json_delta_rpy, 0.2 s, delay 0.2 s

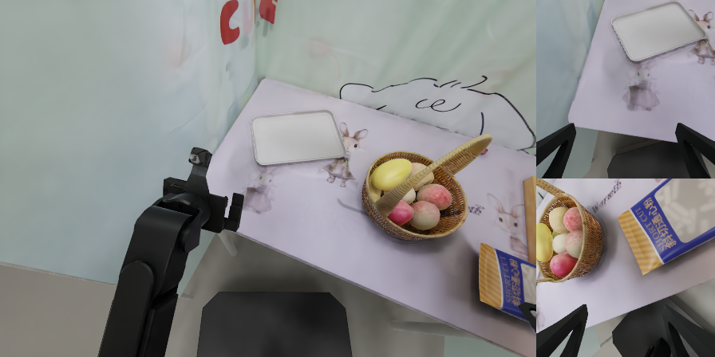R 201 -436 171, 62 -6 -78, -67 -56 -49, 74. L 433 133 210, 69 -18 -71, -25 -97 0, 99. Base. Camera 218 24 648, 50 0 -87, 0 -100 0

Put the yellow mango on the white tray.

{"right": {"grip": 0.73}, "base": {"forward": 9.3, "left": -2.6, "turn_left": 0.8}}
